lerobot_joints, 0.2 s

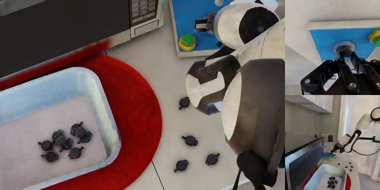R joints -28 64 4 -90 -24 194 10, 736 -282 70, 60 -15 -79, 26 97 1, 22. Camera 162 90 954, 45 -14 -88, -31 -95 0
{"j1.pos": -28.5, "j2.pos": 64.4, "j3.pos": 3.6, "j4.pos": -90.2, "j5.pos": -23.7, "j6.pos": 193.7, "j7.pos": 10.4, "grip.pos": 25}

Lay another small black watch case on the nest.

{"j1.pos": -30.7, "j2.pos": 67.9, "j3.pos": 6.6, "j4.pos": -84.1, "j5.pos": -25.9, "j6.pos": 192.2, "j7.pos": 8.2, "grip.pos": 13}
